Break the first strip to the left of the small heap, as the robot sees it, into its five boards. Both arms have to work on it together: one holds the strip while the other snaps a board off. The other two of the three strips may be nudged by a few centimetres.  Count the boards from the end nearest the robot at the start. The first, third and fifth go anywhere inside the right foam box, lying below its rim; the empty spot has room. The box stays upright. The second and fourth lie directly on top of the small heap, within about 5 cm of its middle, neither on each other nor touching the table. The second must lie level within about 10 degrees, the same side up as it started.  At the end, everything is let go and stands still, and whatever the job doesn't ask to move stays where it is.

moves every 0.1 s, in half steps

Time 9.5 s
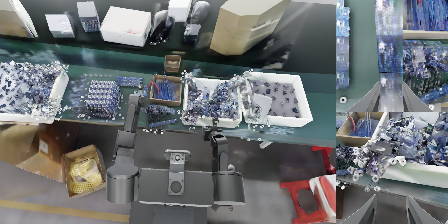C562 R561774372475559577597519517038e585791271 L471793418522591536597484483025e437776329

R402454574487474525500 L625434491523516455490e534518490
R387486579481474529500e475492628 L623430495525514456490e530512495
R393502581479476526500e483482619 L615432493525514461490
R396508578479474519500 L622436488522516457490
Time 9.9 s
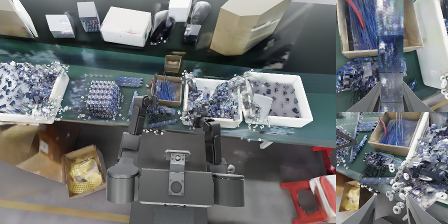C562 R543769385453559565588537529038e582790294 L490783418547576546588462473025e443779328

R396506580480476522500 L625438486523516455490
R403506568480478522500e485468593 L599442491520512461490e540510493
R422508559482482517500e505464582 L582450490516510467490e528506496
R460512540488488504500 L556468491512508481490
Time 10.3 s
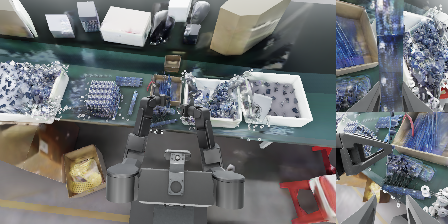C562 R522769399434557549575555537038e577784313 L510772417569553550572445459025e451781327

R480512528490496502500 L545476490508506486490
R488506513497498503500e514488519 L531486489502504490490
R490502504e514490512 L521490491500504494490
R501502503 L514492493
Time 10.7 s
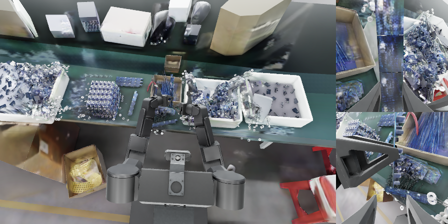C562 R519770401432557546573558537038e578783316 L513771417571549550570443457025e453781326

R508500506 L514492493
R506498507 L514492493
R506498507 L514492493
R505500504 L511492494
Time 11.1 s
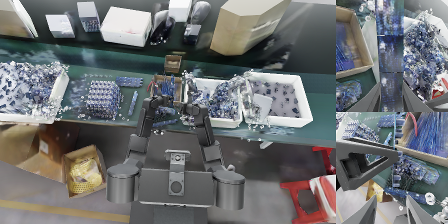C562 R520769401432557546573557537038e579782316 L514771416572548550569442457025e453782326

R504502502 L506492496
L503496499
hold
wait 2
R495504507
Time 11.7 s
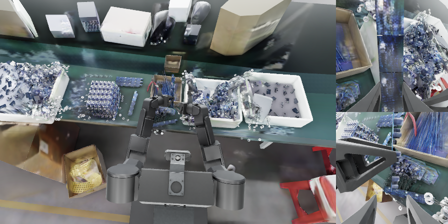C562 R520770401432557546573557537038e579782316 L514770416573548549568442456025e454782326

R489510511
R476520521
R464528524e501486524
R460528523e500484526
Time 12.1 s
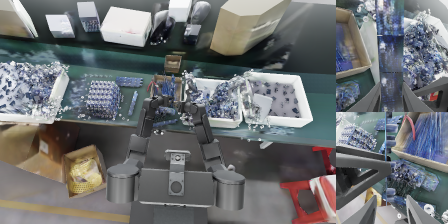C562 R516773406433557547574557537038e579781319 L514770416573548549568442456025e454782326

R465526516496494498500
R484520513
R484512507
R485502500
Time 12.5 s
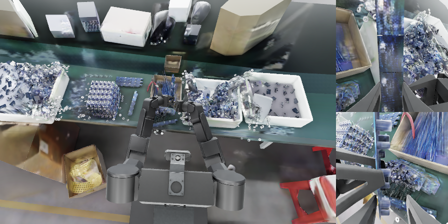C562 R515777409433559546574556536038e579779321 L514770416573548549568442456025e454782326

R484498498
R484494498
R484494498
R484494496
R484494496
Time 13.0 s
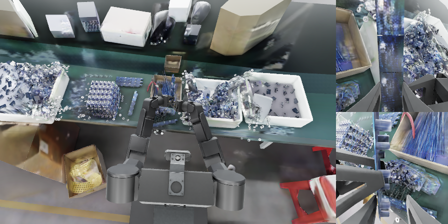C562 R515778409433559546574556536038e579779321 L514770416573548549568442456025e454782326

R486496497
R492496499
hold
hold
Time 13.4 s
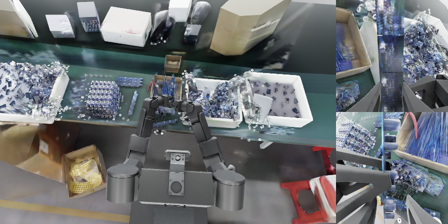C562 R513777409432558546574557537038e578779322 L514770416573548549568442456025e454782326

hold
hold
R500500500500500500462
R500500500500500500462
R498500499500500500478
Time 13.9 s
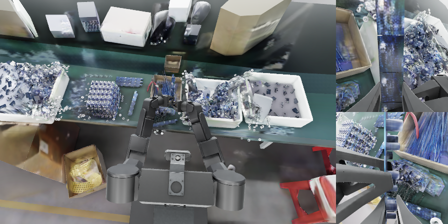C562 R513777409432558545573557537012e578779322 L515770416573548549568442456025e454782326

R500500500500502500488
R501502498506496496488
R501502498511492494488
R503506497519484486490
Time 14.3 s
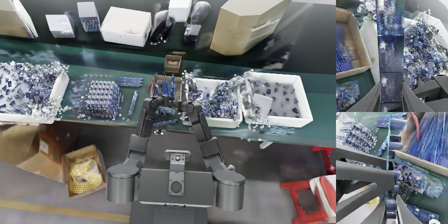C562 R513777409432557546573555540012e579779322 L514770416573548550568442456025e454782326

R504506495525478480490
R503506497528476479490
R504504500530476480490
R531500493523482481490
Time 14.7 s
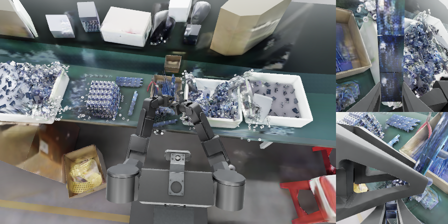C562 R511776407429555544567534566012e585776323 L515770416573548550568442456025e454782326

R554502484514490482490
R580490490506504485490
R588478495500514489490
R602484540496530488490
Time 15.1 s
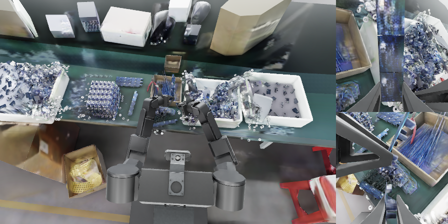C562 R525775407437561548573526563012e594773323 L515770416573548550568442456025e454782326

R609500577493540484490
R609506597491544479490
R613508603489546478490
R611514598489544480490
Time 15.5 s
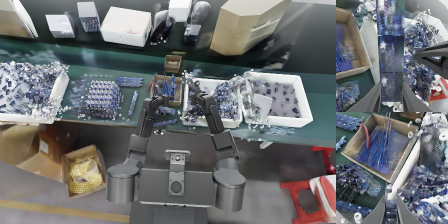C562 R545775425462571560591518537012e595767330 L515770416573548550568442456025e454782326

R612518596486544481490
R607520596484544481490
R601520596484544481490
R583542582487536484490
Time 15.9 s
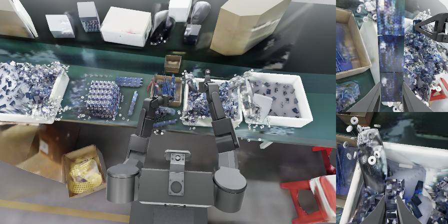C562 R565776445490578562600508506012e593755342 L515770416573548550568442456025e454782326

R572564567488530487490
R551598538486524488490
R534612523489516489490
R516594504492508494490
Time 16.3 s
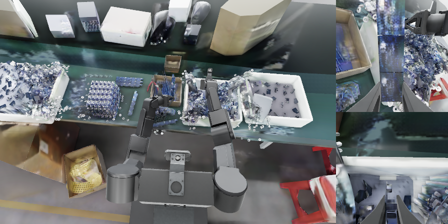C562 R572790455503580560600502493012e587748349 L515770416573548550568442456025e454782326

R513572490490504498490
R513536495
R508520497
R502508501
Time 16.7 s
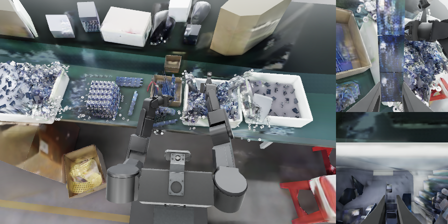C562 R574798454505581558600501491012e585748350 L515770416573548550568442456025e454782326

hold
hold
hold
hold
R503502499498500499526
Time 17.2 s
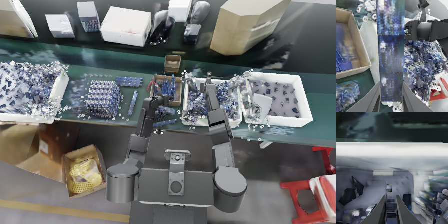C562 R574798454505581558600501491014e585747350 L515770416573548550568442456025e454782326

R501502498498500499526
R500500500501500498521
hold
hold
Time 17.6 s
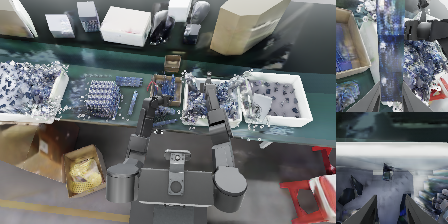C562 R574798454505582558600500491036e585747350 L515770416573548550568442456025e454782326

hold
hold
R498484495
R499466493
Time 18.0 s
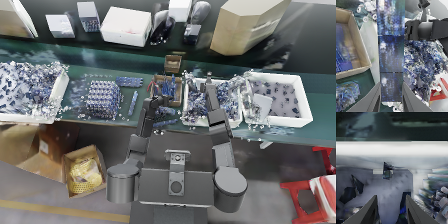C562 R573796453505582557600500491036e585748350 L515770416573548550568442456025e454782326

R492424492
R501404483
R480400470507492509500
R450404458509482521500
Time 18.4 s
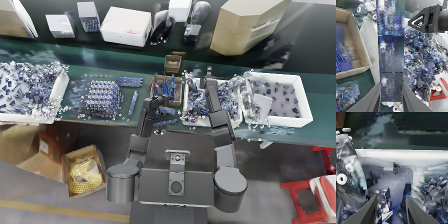C562 R568779449500583556600504495036e589750347 L515770416573548550568442456025e454782326

R419426439509474536500
R409436428509472541500
R406442422509472541500
R402438423509470541500
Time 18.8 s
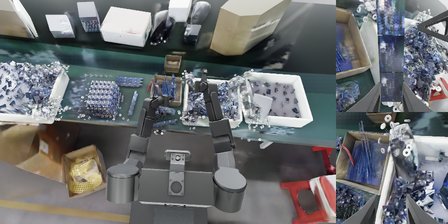C562 R549767435466576555594531515036e589760340 L515770416573548550568442456025e454782326

R398436421508470542500
R388436421508468542500
R395460439507474535500e477528482
R405480458505480530500e479518489
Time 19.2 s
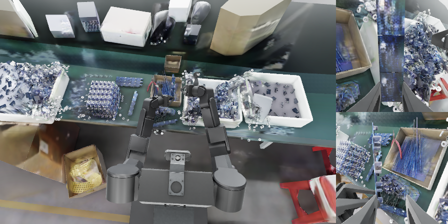C562 R529757423438561549578553532036e585766336 L515770416573548550568442456025e454782326

R428522492500488511500
R435548516498494504500
R452554521493498501500
R475546518492500499500
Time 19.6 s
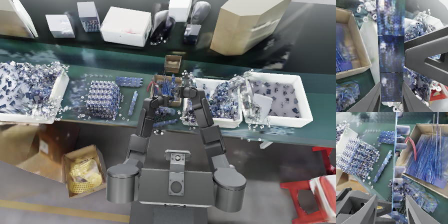C562 R516761424431556546573558537036e579767337 L515770416573548550568442456025e454782326

R490526513e502490510
R492514510e507488509
R500502506
R508500508
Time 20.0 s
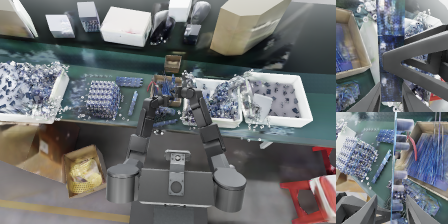C562 R513765425432558545573557537036e578766338 L515770416573547550568442456025e454782326

R508502506
R507502503
R507500503
R507500503
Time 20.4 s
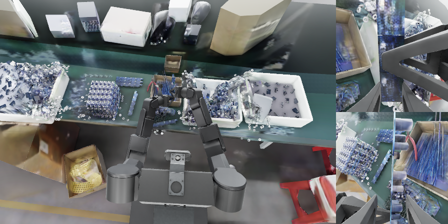C562 R513765425432557545573558537036e578766338 L515770416573547550568442456025e454782326

R509500504
R507500503
hold
hold
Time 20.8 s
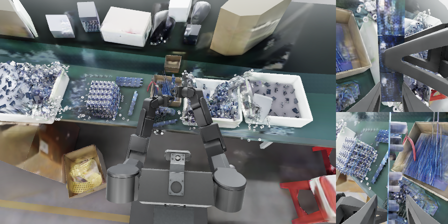C562 R514765426432558545573557537036e579766338 L515770416573547550568442456025e454782326

hold
R500500500500500500463
R502502501500500500463
R500500500500500500478
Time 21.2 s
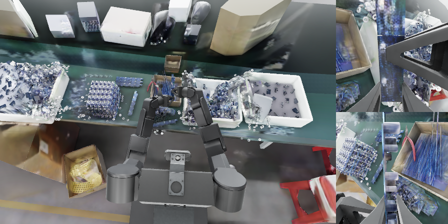C562 R514765426432558545573557536012e579766338 L515770416573547550568442456025e454782326

R500500500500500500488
R500500500500500500488
R500500500500500500488
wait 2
L501500498505496498490
L501500498510492496490
